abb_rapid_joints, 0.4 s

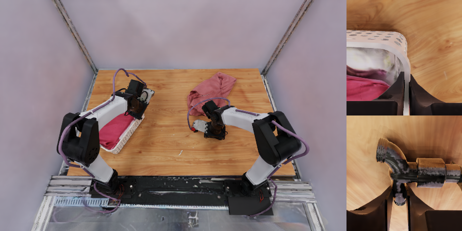R joints 27 99 54 -42 3 -56, 254 -211 14, 6 -2 -100, 99 -12 6, 19. L joints -18 96 64 -35 -1 12, 340 210 75, 38 -10 -92, -47 -88 -10, 4. Camera -115 12 855, 51 2 -86, 2 -100 -2
T_ROB_R: MoveAbsJ [27.4,99.5,54.1,-42.2,2.9,-55.7], vmax, fine, tool0;
T_ROB_R: g_MoveTo 18.9;
T_ROB_L: MoveAbsJ [-18.0,95.6,64.2,-34.8,-1.3,11.9], vmax, fine, tool0;
T_ROB_L: g_MoveTo 4.5;

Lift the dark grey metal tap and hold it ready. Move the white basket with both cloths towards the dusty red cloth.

T_ROB_R: MoveAbsJ [26.8,93.4,64.0,-56.8,2.4,-54.1], vmax, fine, tool0;
T_ROB_R: g_MoveTo 0.0;
T_ROB_L: MoveAbsJ [-18.3,94.4,66.5,-38.2,-1.4,11.6], vmax, fine, tool0;
T_ROB_L: g_MoveTo 0.0;
